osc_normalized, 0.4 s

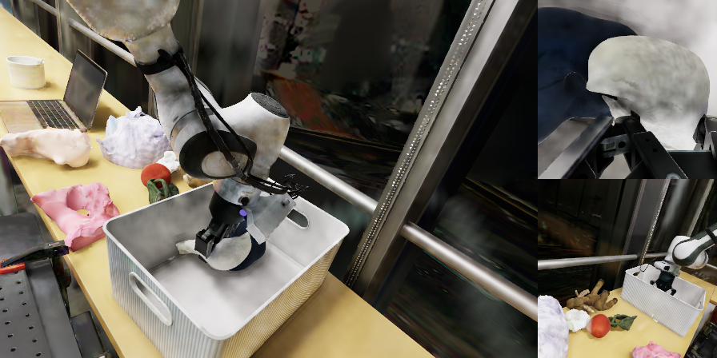R 601 11 59, -7 16 -98, -89 -45 -1, 45. Camera 299 -412 538, 61 63 -48, 78 -59 22

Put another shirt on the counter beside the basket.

[0.003, 0.003, 0.649, -0.002, -0.004, 0.000, 0.87]
